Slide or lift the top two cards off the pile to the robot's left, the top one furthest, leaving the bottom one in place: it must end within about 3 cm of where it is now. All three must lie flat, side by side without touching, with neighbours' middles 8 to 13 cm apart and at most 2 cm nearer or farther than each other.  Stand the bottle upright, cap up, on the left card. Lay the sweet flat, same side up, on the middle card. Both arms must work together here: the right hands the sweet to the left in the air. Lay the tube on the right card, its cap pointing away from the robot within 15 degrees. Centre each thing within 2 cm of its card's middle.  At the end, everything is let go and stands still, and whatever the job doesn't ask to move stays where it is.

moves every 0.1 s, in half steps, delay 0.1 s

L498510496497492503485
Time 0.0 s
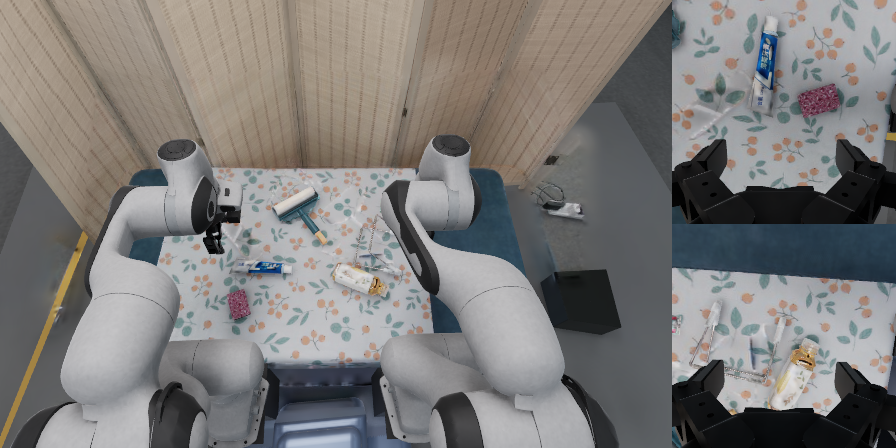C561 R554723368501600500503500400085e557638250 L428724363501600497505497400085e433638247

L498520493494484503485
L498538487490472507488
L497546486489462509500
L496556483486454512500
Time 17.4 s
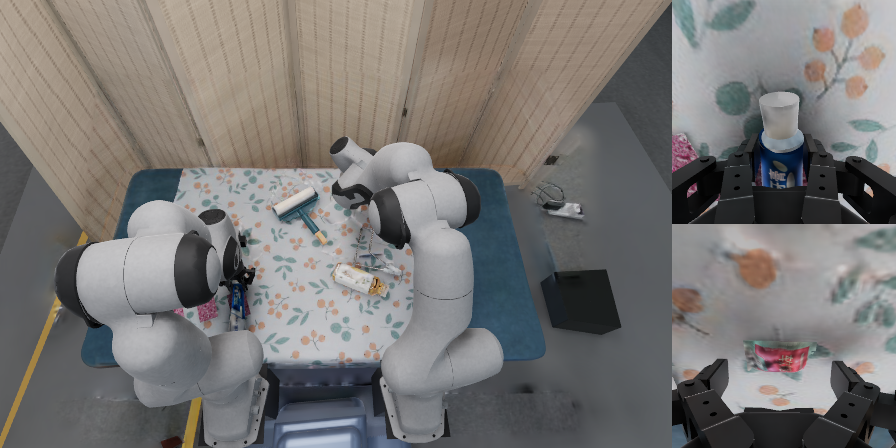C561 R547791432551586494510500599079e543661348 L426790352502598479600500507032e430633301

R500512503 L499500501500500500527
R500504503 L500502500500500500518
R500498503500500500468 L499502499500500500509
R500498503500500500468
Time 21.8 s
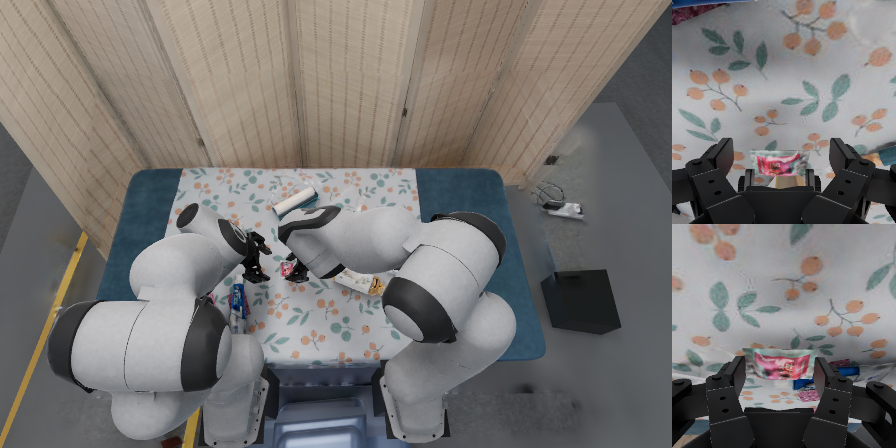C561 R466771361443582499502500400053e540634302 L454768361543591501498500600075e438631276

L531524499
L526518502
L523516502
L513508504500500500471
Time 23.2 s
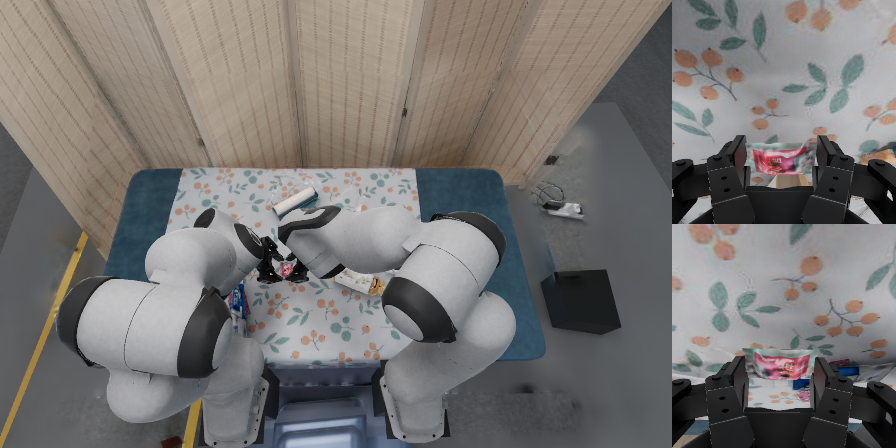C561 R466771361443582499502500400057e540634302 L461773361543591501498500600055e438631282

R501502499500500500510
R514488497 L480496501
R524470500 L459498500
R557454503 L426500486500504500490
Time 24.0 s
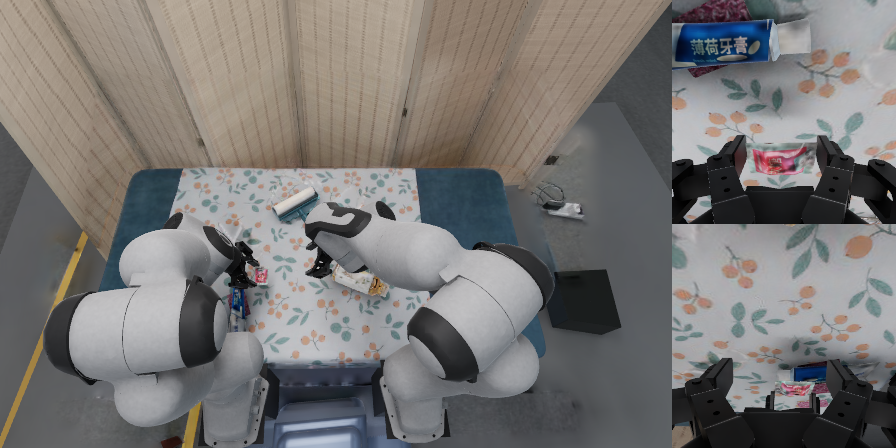C561 R481762363442582499502500400072e549631288 L442774357542591499502500600055e436630281

R632470516499496504500 L383504453500510500490
R631468514499496504500 L386508455500512500490
R634470517499498504500 L388512457499512499490
R632470516499498504500 L402524465499510499490
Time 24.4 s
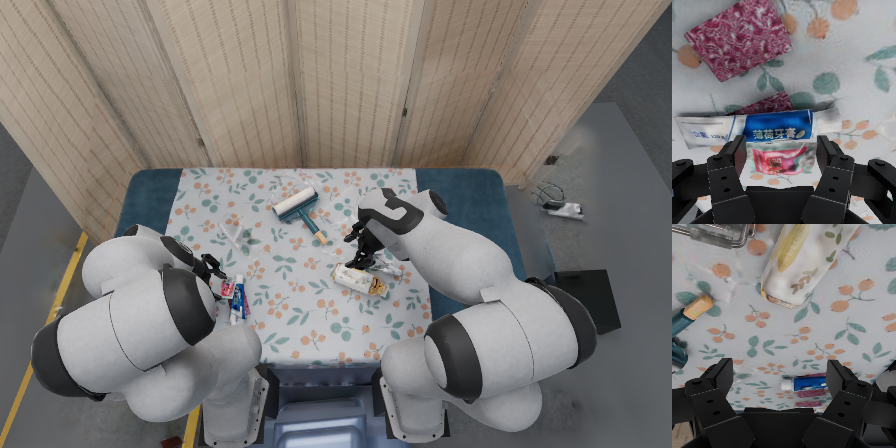C561 R513755367440580498503500400072e557631277 L415775346542591496510499599055e432630282

R631468514499496504500 L418530471499508499490
R632468518 L447530481
R632468518500496503500 L460526488499504501490
R631472517499496504500 L483512495
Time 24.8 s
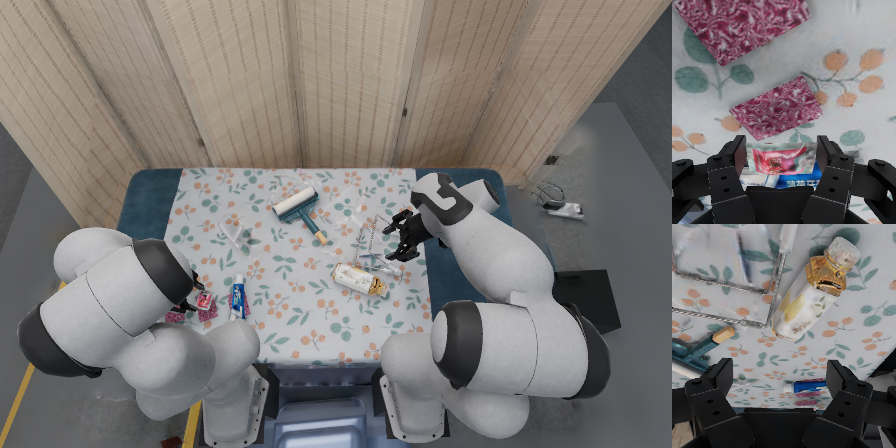C561 R540748371438578498504500400072e559631276 L399781340542591494515500599055e424631290

R630470519499496504500 L496504499
R624472519
R614472518499498504500
R591478513
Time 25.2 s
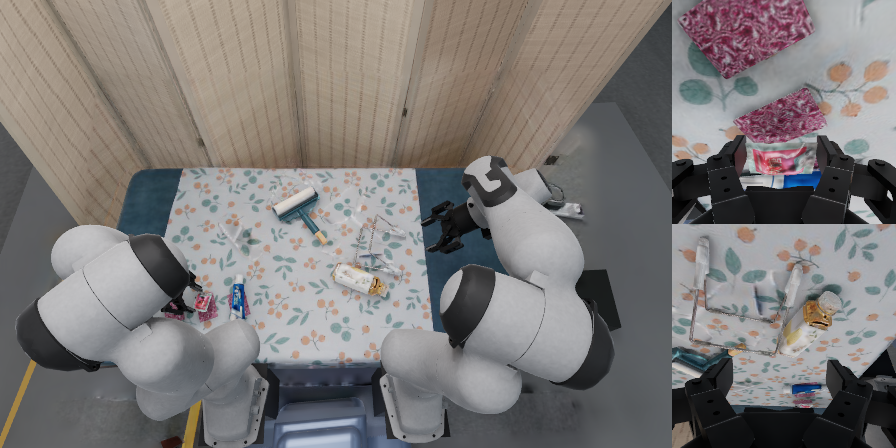C561 R567742374436577497505500400072e563631284 L398782340541591493516500599055e422632292

R577484511
R547490508499496501500
R530492506
R516498504
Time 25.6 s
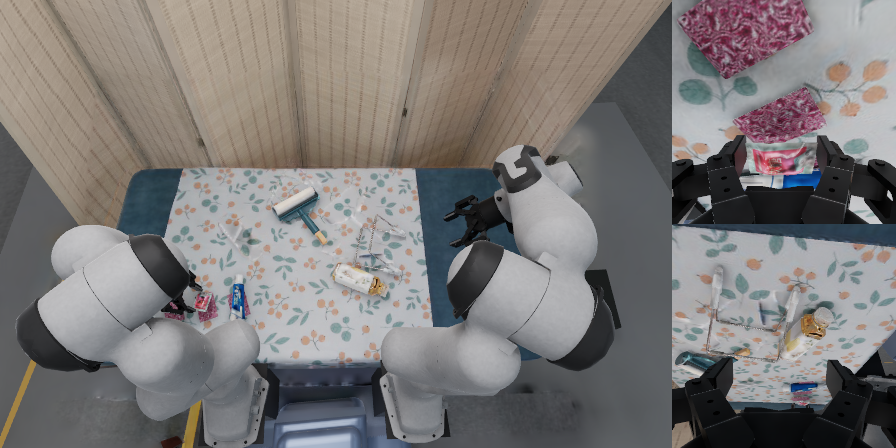C561 R581739376435575495506500400072e566631291 L398782340541591493516500599055e422632292

R507500501
hold
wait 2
L500518500
L500534500
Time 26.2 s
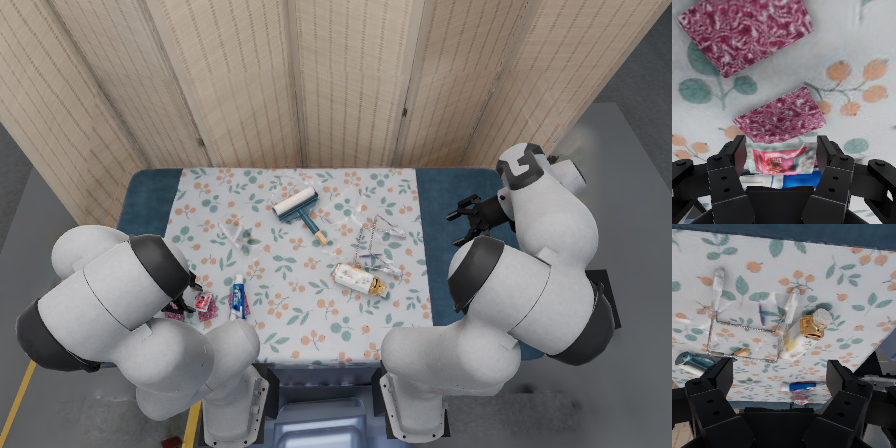C561 R582739376434575495507499400072e566631292 L398782340541591493516500599055e422632292

L499548501
L497546503
L497530506
L499520504
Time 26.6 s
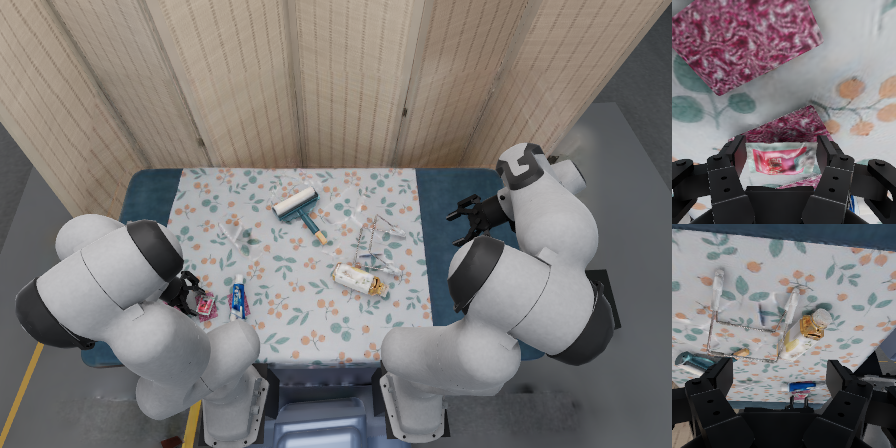C561 R582739376434575495507499400072e566631292 L398790340541591493516501599055e417634300

L500510503501500499518
L499504501501500499518
L496502502500500500517
L496500502500500500508
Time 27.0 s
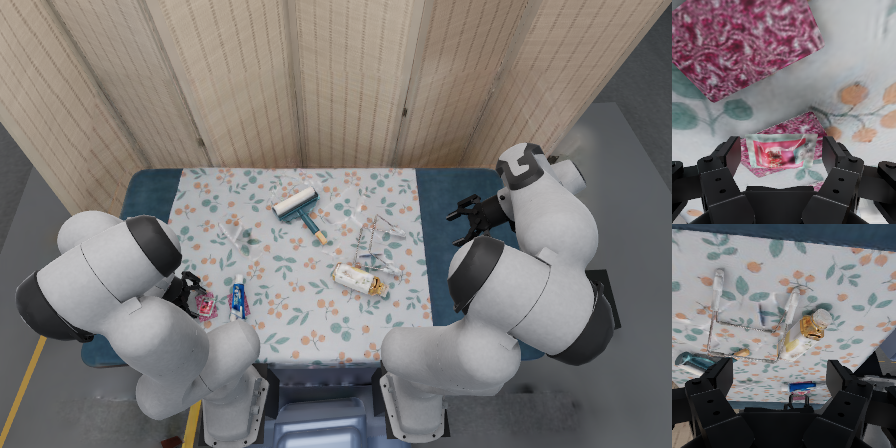C561 R582739376434575495507499400072e566631292 L398792340542591493516500599064e416635302

hold
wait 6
L501478501
L503458503
L526432519513522504500
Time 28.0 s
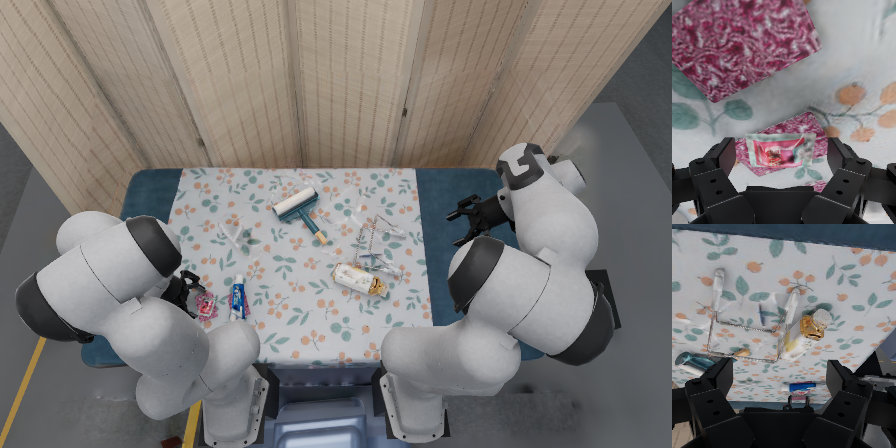C561 R582739376434575495507499400072e566631292 L398790340542590493516500599072e418634300

L551428530523546508500
L578426545530560511500
L583426549533566511500
L590438544533566511505
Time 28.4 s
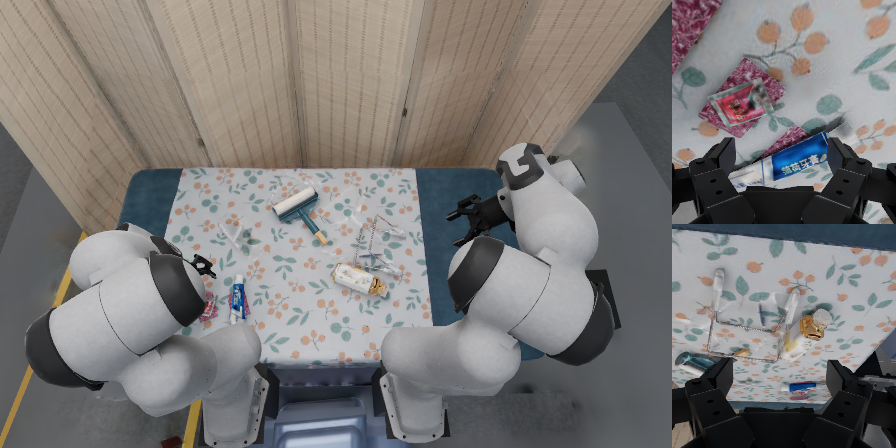C561 R582739376434575495507499400072e566631292 L408775348534594495551486585072e430631282

L596452537530566511505
L602474528525570515500
L600480527522570515500
L603488524520570516500
